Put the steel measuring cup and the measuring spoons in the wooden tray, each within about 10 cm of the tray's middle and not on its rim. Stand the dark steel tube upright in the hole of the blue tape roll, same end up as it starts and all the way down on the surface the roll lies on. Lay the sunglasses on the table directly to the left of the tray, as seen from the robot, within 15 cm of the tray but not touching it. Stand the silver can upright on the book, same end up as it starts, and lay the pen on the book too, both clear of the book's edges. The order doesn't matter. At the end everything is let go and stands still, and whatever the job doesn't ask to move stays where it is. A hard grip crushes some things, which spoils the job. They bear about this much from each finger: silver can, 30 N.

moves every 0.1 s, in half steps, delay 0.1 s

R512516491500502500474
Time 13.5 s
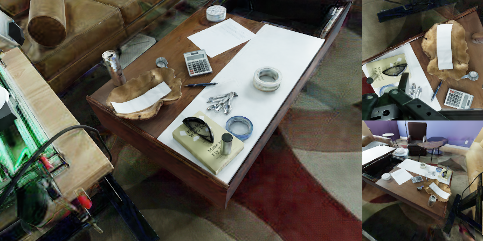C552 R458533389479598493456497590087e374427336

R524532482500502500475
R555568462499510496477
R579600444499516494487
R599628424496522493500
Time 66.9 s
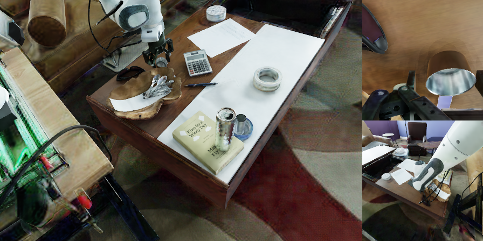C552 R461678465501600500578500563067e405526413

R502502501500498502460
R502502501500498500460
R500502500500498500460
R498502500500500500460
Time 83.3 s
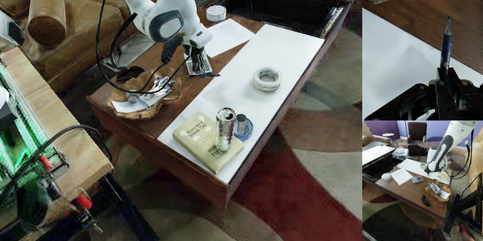C552 R505662425519598499514498599007e432509396

R462366338499528506492
R465366342499530506492
R464366346501532506492
R468366353501534504492
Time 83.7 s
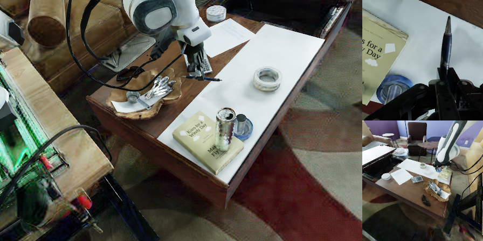C552 R502644402517598495529500596007e435487389

R473366356502534501492
R477366357502534501492
R480370361502534500492
R483374364502534500492
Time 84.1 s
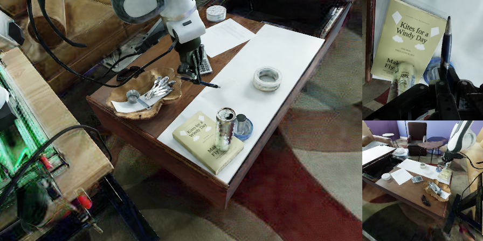C552 R499626379515599492546500589007e433468379

R487406388502528501492
R489436412502522501492
R493512444503522503492
R499576461501524504492
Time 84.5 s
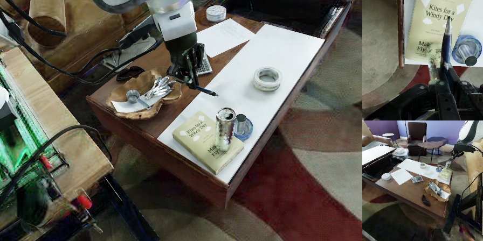C552 R496613361515598490559500581007e430457371

R509636477500526502492
R521678487500526498492
R534708494499528496492
R539722499499528494492
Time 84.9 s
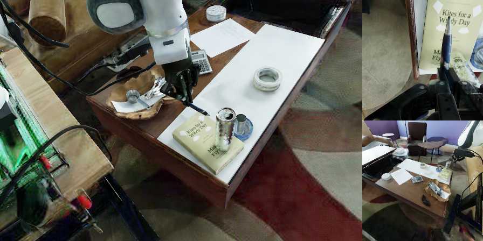C552 R491627356511599489568501574007e437465369

R542716502499520494492
R545706506501512494492
R545670507501508494492
R545638507502506493492
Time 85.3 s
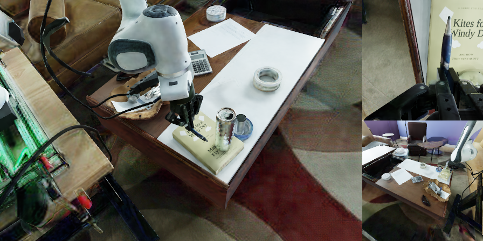C552 R491654356509599486573503568007e447489372

R545600506502506493492
R541574508502506493492
R537552507503506495492
R532542506503504495492
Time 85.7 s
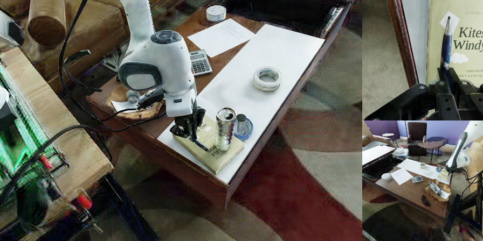C552 R492667356510598486574502568007e449503372

R530532505503504495492
R526526504503504497492
R524524504503504497492
R524522504503504497492
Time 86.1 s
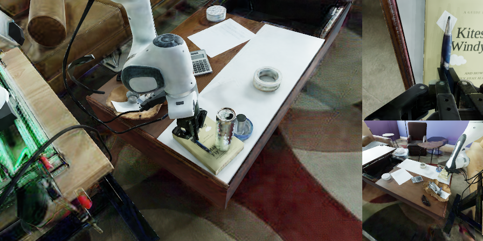C552 R493668356511598486574502568007e449505372

R522522505
R521522503
R519520502
R515516502
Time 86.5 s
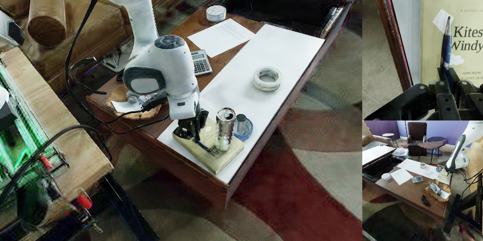C552 R495670356511598487574501567007e450506372

R509508502
R503502503
R499498504
R499496502
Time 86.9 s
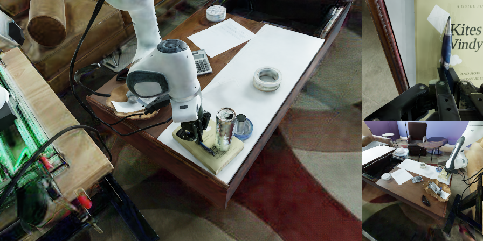C552 R496672356512598487575499566007e450509371

R498494500
R496496499
R496496499
R496496499
R496496499
R496496499
R496496499
R496496499
R496496499
R498496499
R498494500
R498494500
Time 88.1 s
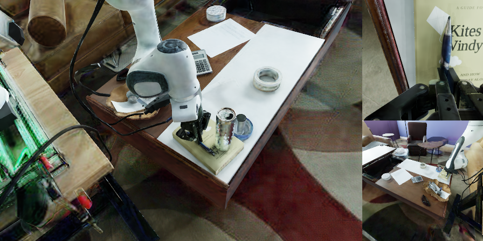C552 R496672356512598487575499566007e450509371

R500496500
hold
R500498500500500500517
R498500500500500500517
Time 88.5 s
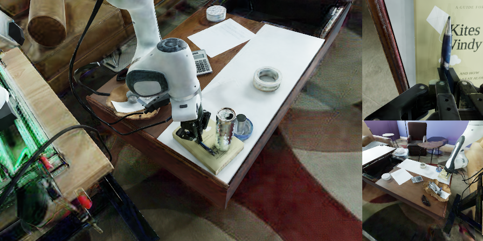C552 R496671356512598487575499566007e450508371

R498500500500500500517
R500500500500500500508
R500478500
R502456500
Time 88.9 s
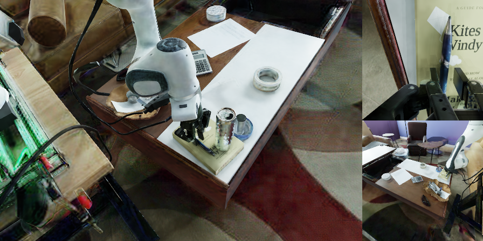C552 R496671356512598487575500566024e450507371

R500414500
R500380500
R498380499
R493392498
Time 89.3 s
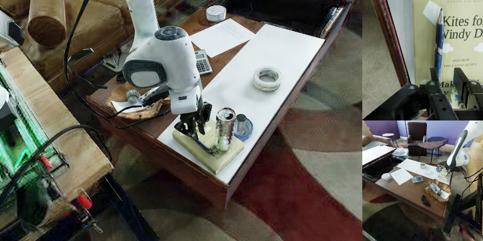C552 R497661357513598487575499566024e449499371

R489428497
R488460495
R490486494
R494498493
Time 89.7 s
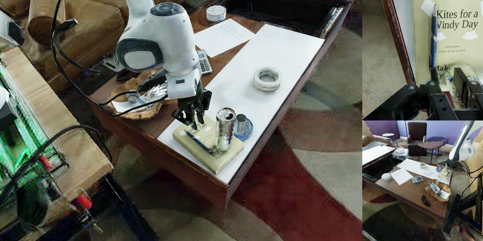C552 R496650357512599488576499565024e447488371

R501502494
R505502497
R508500498
R506502501
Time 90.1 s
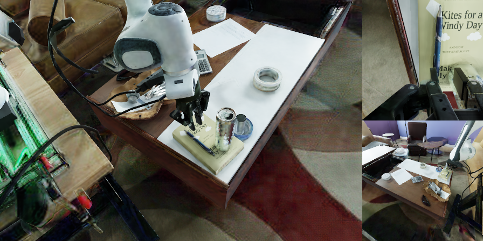C552 R495650356511599487575500566024e447487371

R506502501
R507502502
R507502502
R507502502
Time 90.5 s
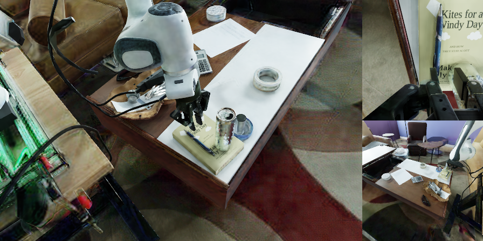C552 R496650356512599487575500566024e447487372

R504502501
hold
hold
R500504498
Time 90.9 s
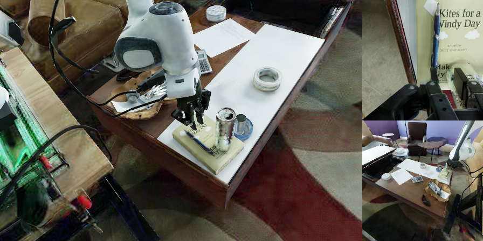C552 R496650357512598487575499566024e447487372

R500504498
R500504498
hold
hold
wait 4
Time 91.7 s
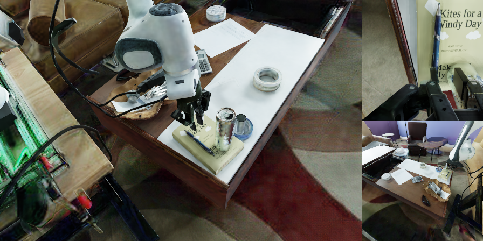C552 R496650356512598487575500566024e447488372

hold
hold
hold
hold
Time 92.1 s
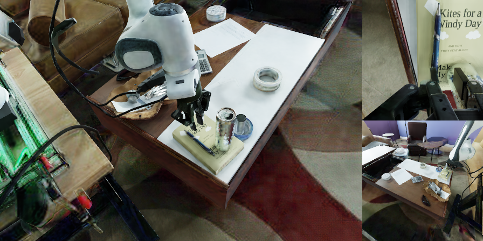C552 R496650356512598487575500566024e447488372

hold
hold
hold
hold
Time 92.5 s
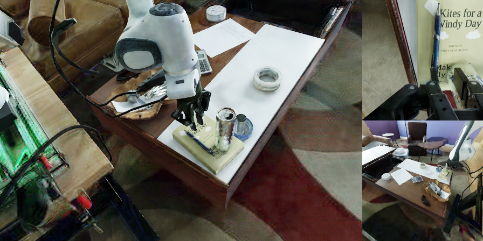C552 R496650356512598487575500566024e447488372

done
